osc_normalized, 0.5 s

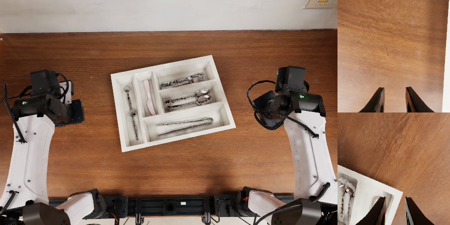R 284 -297 181, 29 -5 -96, -85 -48 -23, 20. L 282 309 182, 29 7 -96, 20 -98 -1, 23. Camera 23 4 882, 35 0 -94, -1 -100 0

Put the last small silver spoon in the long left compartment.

[0.000, 0.000, 0.000, 0.000, 0.000, 0.000, 0.55, 0.001, 0.003, 0.000, 0.000, 0.000, 0.000, 0.51]
